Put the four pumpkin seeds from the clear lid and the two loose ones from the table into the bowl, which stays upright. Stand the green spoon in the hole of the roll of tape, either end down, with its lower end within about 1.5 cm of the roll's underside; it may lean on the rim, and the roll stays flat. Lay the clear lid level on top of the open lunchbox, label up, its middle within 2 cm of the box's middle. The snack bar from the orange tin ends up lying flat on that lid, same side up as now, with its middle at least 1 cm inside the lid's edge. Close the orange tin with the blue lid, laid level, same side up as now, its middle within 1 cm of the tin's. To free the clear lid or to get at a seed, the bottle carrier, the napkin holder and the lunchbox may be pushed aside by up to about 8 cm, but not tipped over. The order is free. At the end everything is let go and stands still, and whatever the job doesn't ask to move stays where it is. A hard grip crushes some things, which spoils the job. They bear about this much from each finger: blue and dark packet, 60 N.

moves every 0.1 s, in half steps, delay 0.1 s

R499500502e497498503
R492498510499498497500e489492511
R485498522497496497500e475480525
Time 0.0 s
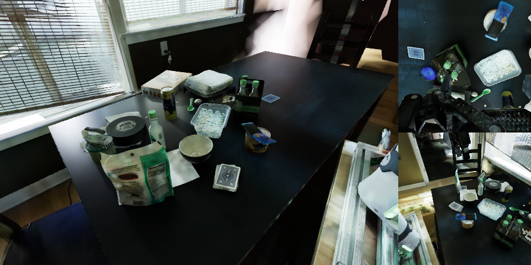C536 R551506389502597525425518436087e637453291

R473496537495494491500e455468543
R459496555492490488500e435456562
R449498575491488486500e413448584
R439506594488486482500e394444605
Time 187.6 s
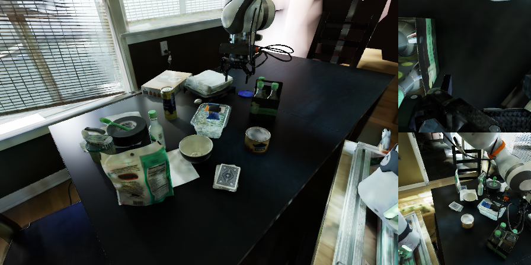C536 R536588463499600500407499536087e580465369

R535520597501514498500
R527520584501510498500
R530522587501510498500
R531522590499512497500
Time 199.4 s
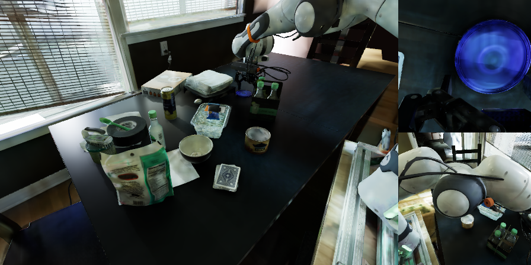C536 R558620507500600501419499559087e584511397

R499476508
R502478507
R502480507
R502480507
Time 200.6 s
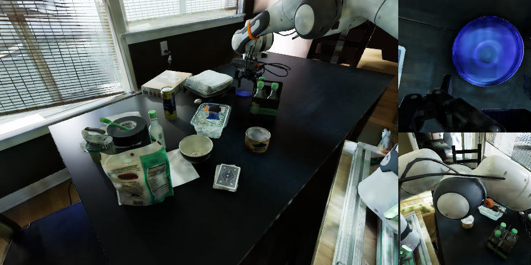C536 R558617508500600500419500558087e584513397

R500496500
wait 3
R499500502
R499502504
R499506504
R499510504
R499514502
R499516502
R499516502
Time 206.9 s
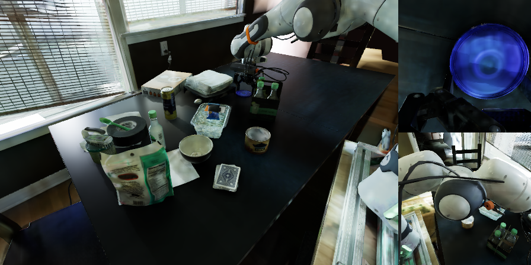C536 R557621508500600500418500558084e583513397

R503486493
R505468487
R506444485
R507422483
R508382480
R510352476
R509328471
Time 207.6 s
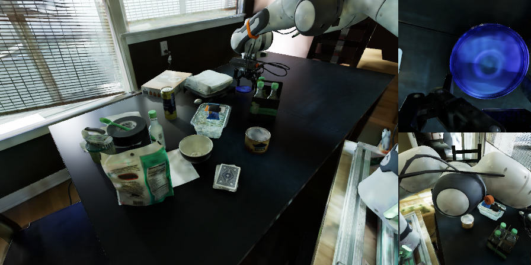C536 R556611509499600501418499558084e583507396

R510318469
R510324448
R513334430
R511374406
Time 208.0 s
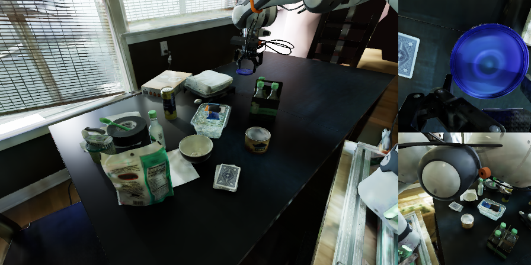C536 R555585508498600502418497558084e584494392

R512408387496502494490
R513434374496502494490
R516458393498502495490
R517474391500502494490
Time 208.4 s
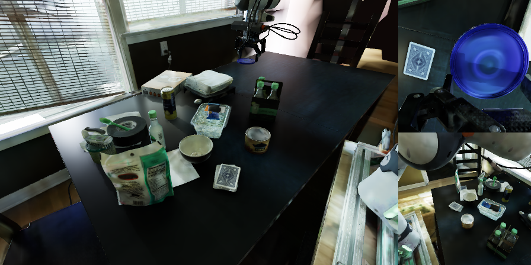C536 R553573496498600499418499557084e584479384

R519484387502504494490
R516490377502504494490
R515488392502504494490
R514488387504504495490
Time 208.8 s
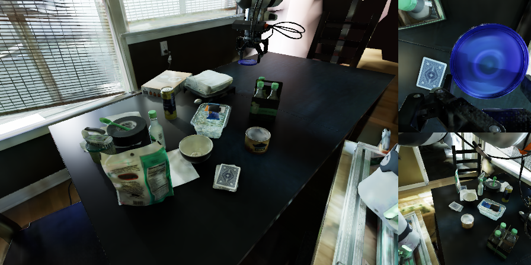C536 R553573483498600498418500557084e585468375

R513488385504504495490
R512490376504504495490
R514488394504504495490
R513488391506504496490
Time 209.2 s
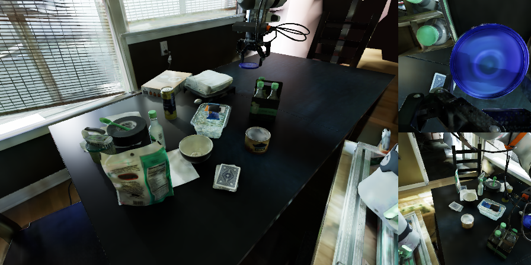C536 R552573472499600497418501557084e586462368

R512488389505504498490
R511490380505502498490
R513490396505502498490
R512490393506502496490
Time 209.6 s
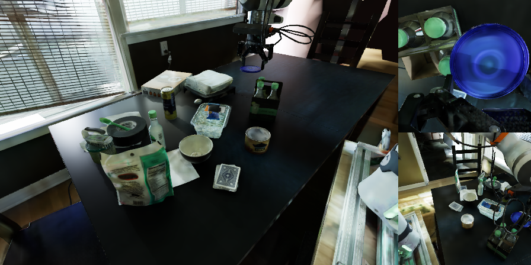C536 R551573460499600497418501557084e588456360

R509490390508502497490
R507492383507502498490
R506492397507502498490
R507492393507502498490
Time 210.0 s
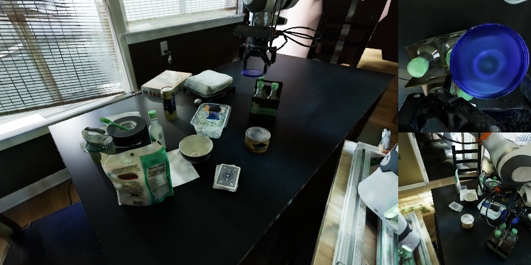C536 R550573448499600497418501557084e591451352

R506492391507502498490
R506494382507502498490
R505492399506502500490
R506500397506500500490
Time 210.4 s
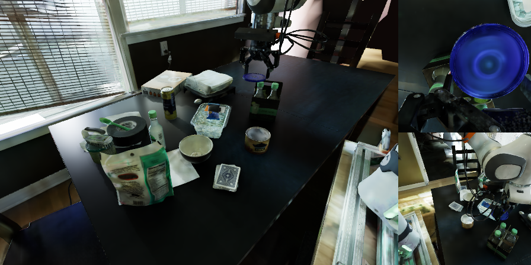C536 R549573435500600497418501558084e595447345

R506510397506500500490
R505518388507502498490
R505516405507502498490
R506532414507500498490
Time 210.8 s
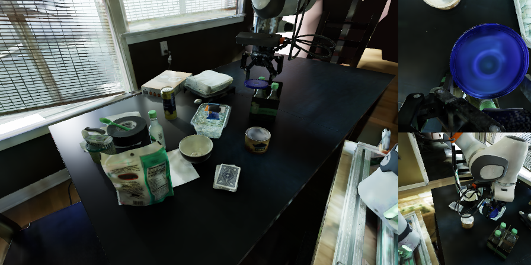C536 R548576423500600497419502558084e598445340

R507548423507500498490
R510562426507500498490
R508556436507500498490
R508556454507500498490
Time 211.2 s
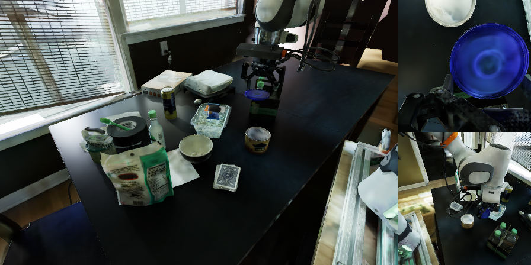C536 R548584414500600498418501558084e598445338

R505552470507502498490
R506552479
R505548483
R503542482
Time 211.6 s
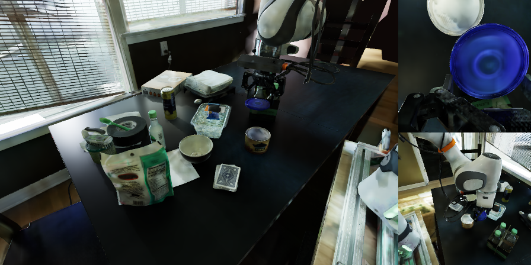C536 R549589412500600499419501558084e596446340

R500536483
R498530482
R498526482
R499524480
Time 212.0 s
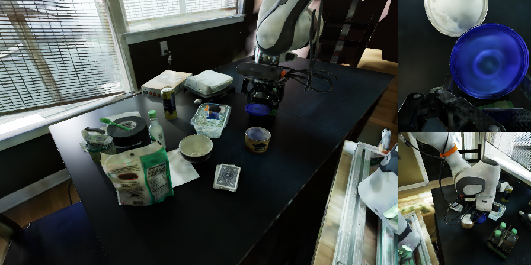C536 R549594412501600499419501558084e594447343

R499524480
R499518480
R499514480
R499508480
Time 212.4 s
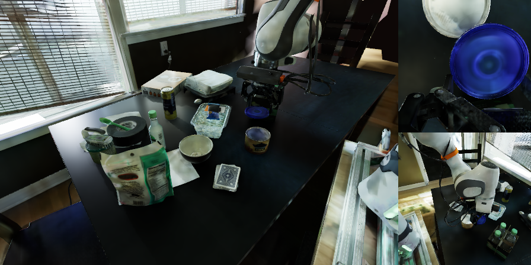C536 R549597412501600499418501558084e592448344

R497504481
R497502481
R497502481
R498502482
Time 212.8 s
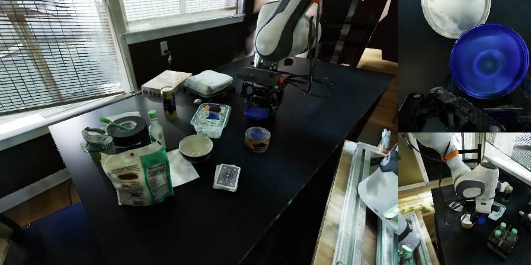C536 R549597411501600500419501558084e592448344

R501500486
R503496493
R503492497
R502490501
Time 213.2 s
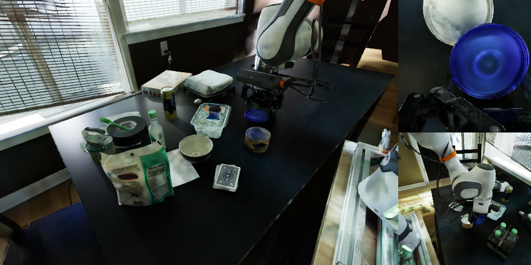C536 R548598410500600500419500559084e592448344

R502492501
R504496501
R504500500
R504502500
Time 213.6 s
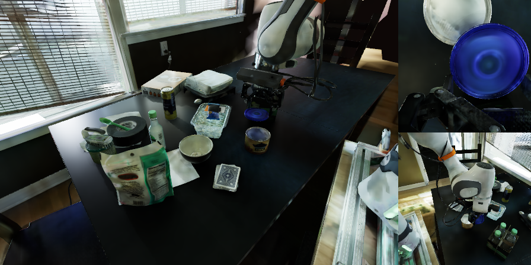C536 R548597410500600501419499559084e593447343

R504502501
hold
hold
hold
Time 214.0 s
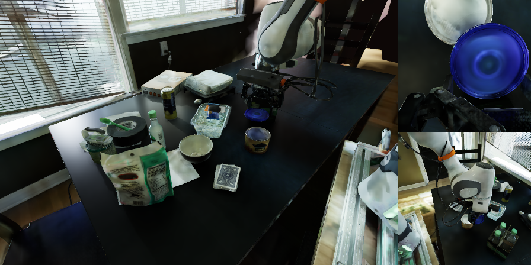C536 R548597409500600501419499558084e593447343

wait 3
R498506471
R496510445
R493514424
R488508431
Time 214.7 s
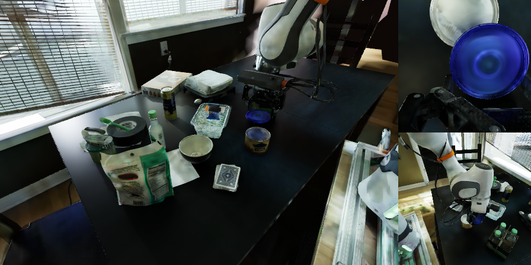C536 R549599405502600499419502559084e593447342

R485506438
R486504447
R488506454
R490504466
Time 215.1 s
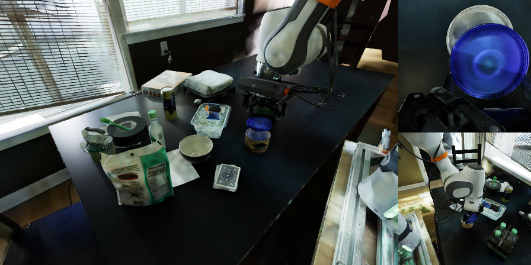C536 R548600397502600499419502559084e593446340

R491508475
R491512484
R490512487
R488514491
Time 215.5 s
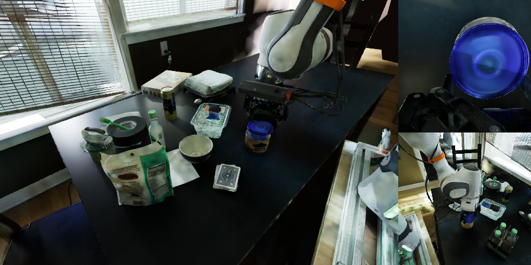C536 R549602394502600499419502559084e593446340

R488514493
R489516496
R489518496
R488520497
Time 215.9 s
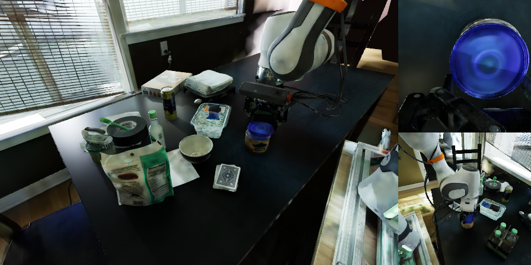C536 R549602394501600500419501559084e593446340

R488520497
R486520497
R486520497
R486516497
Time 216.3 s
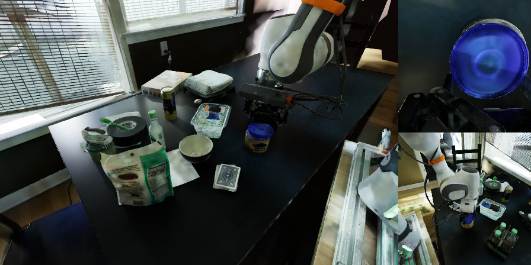C536 R549604394502600500419501558084e592447341

R486514497
R486510499
R486510499
R486508499
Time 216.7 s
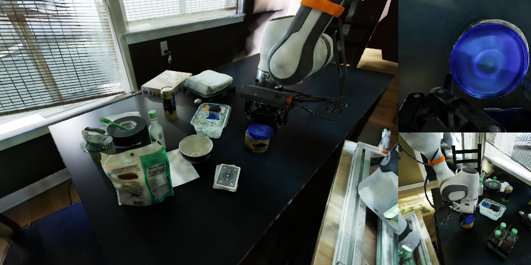C536 R549604393502600500419502558084e591447342

R486508499
R488508497
R493508497
R496504499
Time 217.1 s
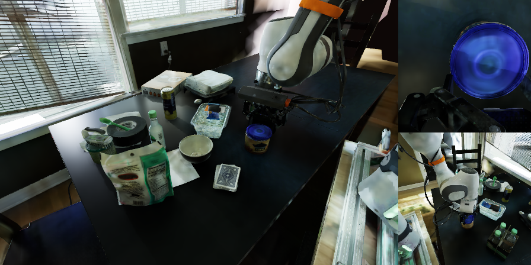C536 R547605393501600501419500558084e590447342

hold
hold
hold
hold
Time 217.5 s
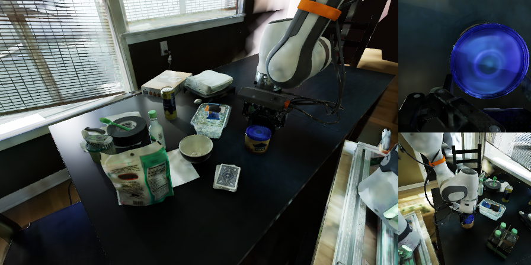C536 R547606393500600500419500559084e590448342

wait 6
R499498502499498502514
hold
hold
hold
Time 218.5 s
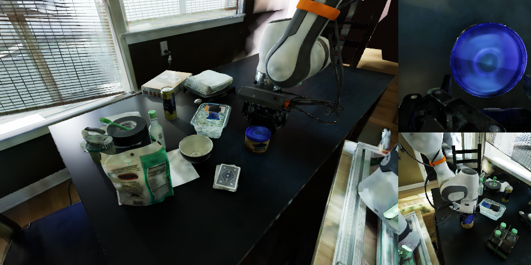C536 R547606393500600500419500558088e590448342

hold
hold
hold
hold
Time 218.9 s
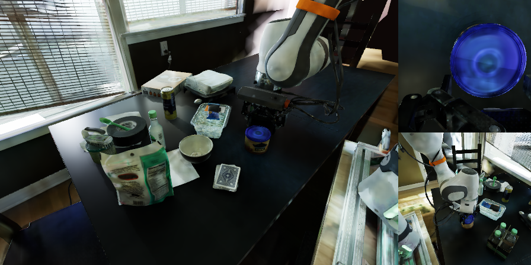C536 R547606393500600500419500558088e590448342

hold
hold
R501456498
R501414498
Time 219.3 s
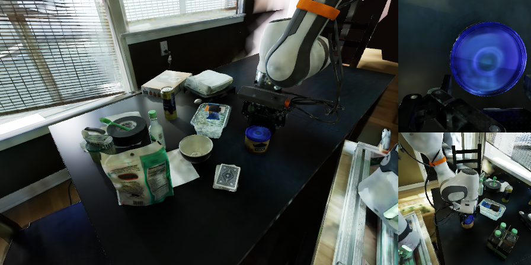C536 R547604394499600500419499558088e593446339

R503376497
R505350498
R510384497
R515428495
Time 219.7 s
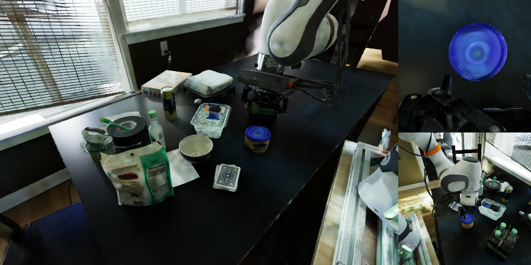C536 R545588394498600500418498557088e601444332

R516472493500504494500
R518500492498504493500
R517510494498504493500
R515510495500504494500
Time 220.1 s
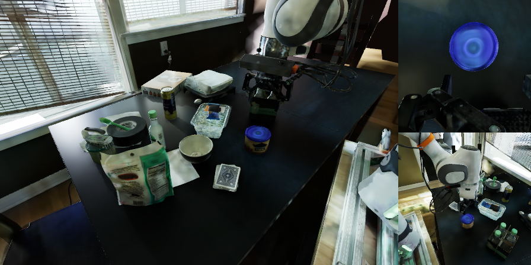C536 R546583394498600500418498557088e606442326

R512508496500502494500
R507506498
hold
hold
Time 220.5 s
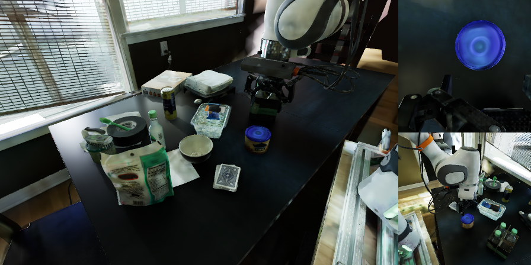C536 R548584393500600500419500558088e606442326

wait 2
R496500500
R496500500
R496498500
R495498502
R497498503
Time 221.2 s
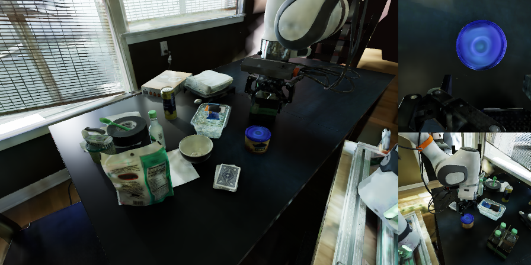C536 R548584393500600500418500558088e606442326

R497498503
hold
hold
hold
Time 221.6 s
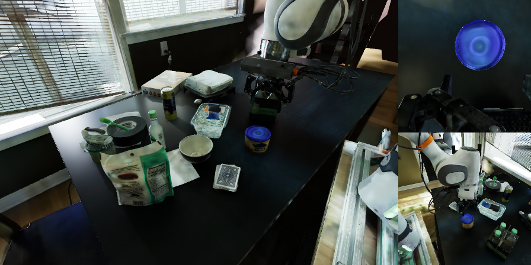C536 R547584393500600500418500558088e606442326

hold
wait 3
R485514477500502500460
R467526457499502502460
R454538437499504502460
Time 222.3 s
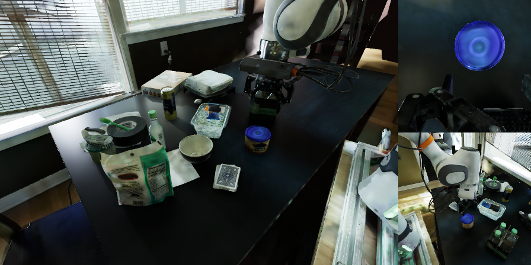C536 R545585391501600500419501558070e605443327

R459534445501502503460
R457538440501504503460
R457542440500504504460
R457540440500504504460
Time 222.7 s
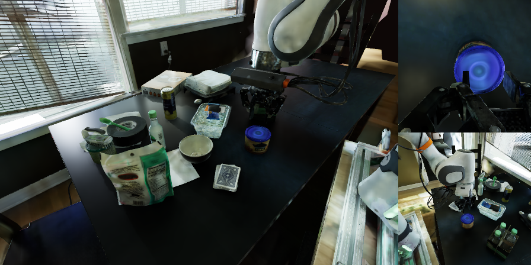C536 R539590384502600500419502559037e601443328

R465546447500504504462
R472550457500504504472
R483552472500504504481
R490554481500504504491
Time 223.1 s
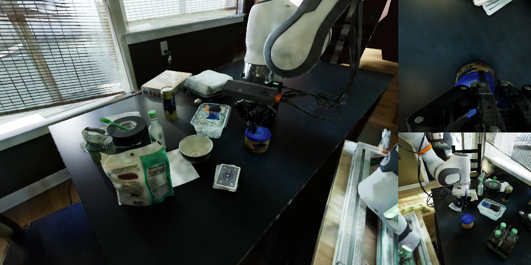C536 R535596377502600500419502559000e595444331

R495542490500504504500
R497536492
R498530495
R495528496
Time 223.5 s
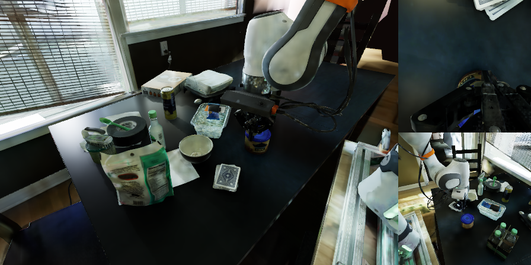C536 R535602376502600499420502560000e590446335

R495524496
R498516499
R499510504
R500504506
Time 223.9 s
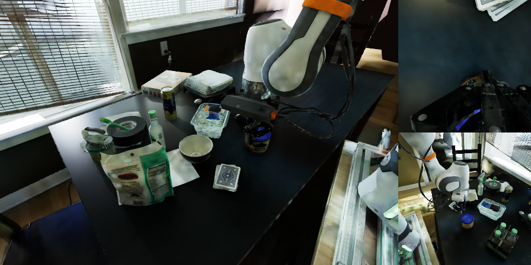C536 R535605376502600499420503560000e588447337

R501500509
R502500512
R503500514
R505500515
R505500515
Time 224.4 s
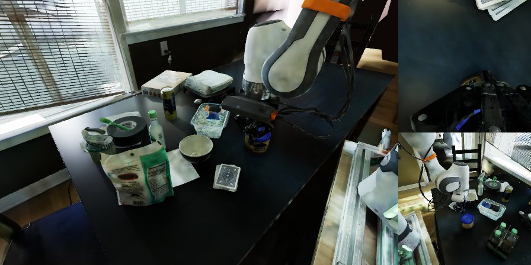C536 R535605376502600499421502561000e588447337

R503500514
R502500512502498505500
R502500512502498505500
R503500510502498505500
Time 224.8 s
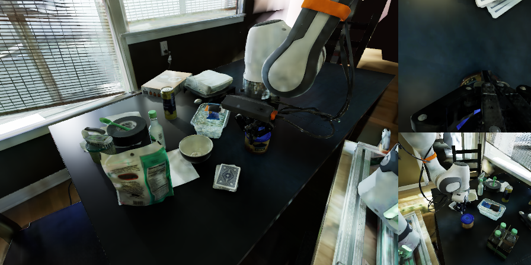C536 R535605377502600499421502561000e588447337

R503500510502498505500
R504500506
R504502501
R504502495
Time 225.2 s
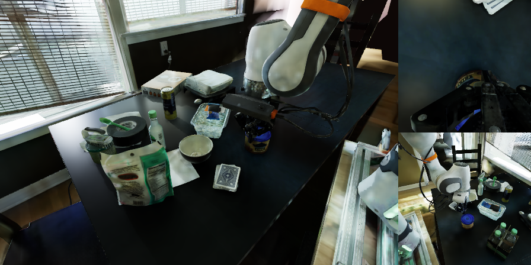C536 R535605379500600500421500561000e588447338

R503500493
R503500493
R501498496
hold
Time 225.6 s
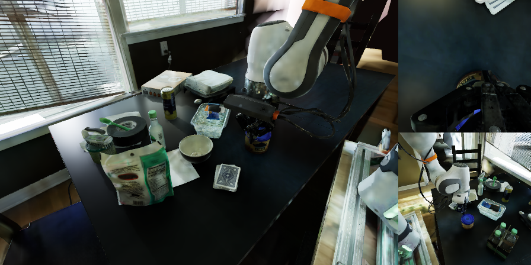C536 R536605378500600500420500561000e588447338

hold
hold
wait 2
R502462505500500500540
R505426509500500500540
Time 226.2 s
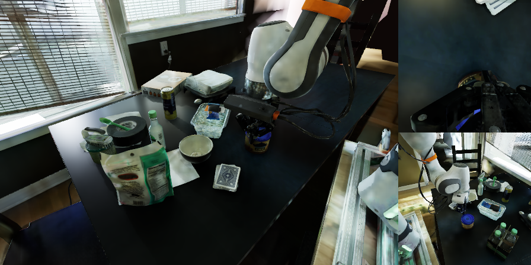C536 R536605378500600500421500561002e590446336

R529406535500500500540
R549396560500498500540
R569398581501500498540
R579406589499500497540
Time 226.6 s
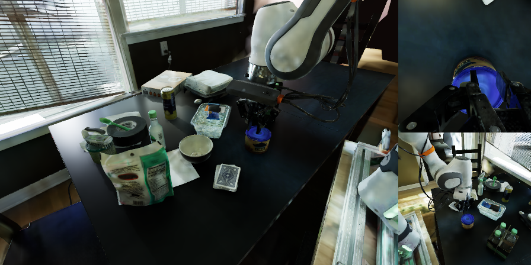C536 R540593385499600501420499560038e598444331

R559434562499500497540
R534460535499498497540
R515482512500498496532
R506496502498498495523
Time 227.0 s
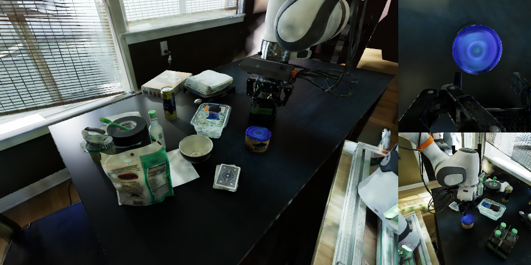C536 R546584393498600501421497561078e606442326

R504500500498498495514
R504500500498498495505
R503498503
R500498504
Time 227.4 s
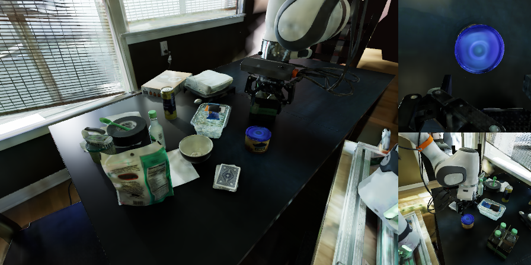C536 R547585393499600500420499560088e606442326

R499498504
hold
hold
hold
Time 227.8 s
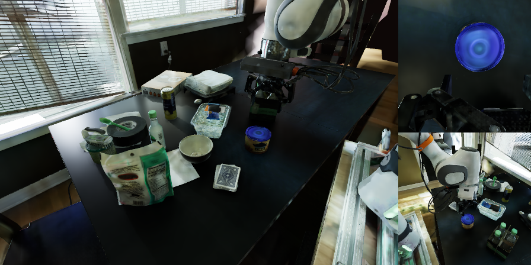C536 R547584393500600500420500560088e606442326

hold
hold
hold
hold
